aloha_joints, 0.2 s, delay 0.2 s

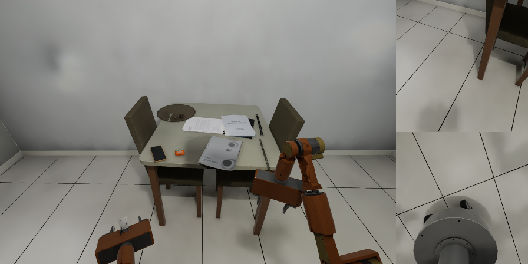R joints 130 -99 -80 -97 -4 130 32, 503 -270 150, 8 -3 -100, -41 -91 0, 83. L joints 86 107 -45 -98 61 89 -75, 465 261 111, 79 33 -51, 39 -92 0, 84. Base. Head 0 32. Camera 66 3 760, 84 -1 -54, -2 -100 -1
[1.498, 1.864, -0.779, -1.717, 1.058, 1.550, -1.308, 1.00, 2.277, -1.722, -1.395, -1.700, -0.077, 2.276, 0.551, 0.99, 0.000, 0.000, 0.000, 0.000, 0.556]

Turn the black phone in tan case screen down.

[1.498, 1.865, -0.779, -1.717, 1.058, 1.550, -1.308, 1.00, 2.277, -1.722, -1.395, -1.701, -0.077, 2.276, 0.551, 0.99, 0.020, 0.000, 0.000, 0.000, 0.556]
